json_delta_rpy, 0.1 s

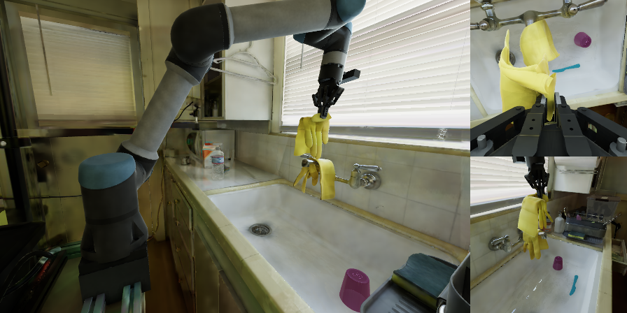R 647 -82 367, -23 -4 -97, -18 -98 8, 8. Camera 70 -549 338, 45 88 -18, 89 -45 1

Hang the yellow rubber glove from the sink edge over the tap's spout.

{"arm": {"position": {"x": -0.3, "y": -1.0, "z": -5.9}, "rotation": {"roll": -0.2, "pitch": -0.1, "yaw": 0.5}, "grip": 0.00}}
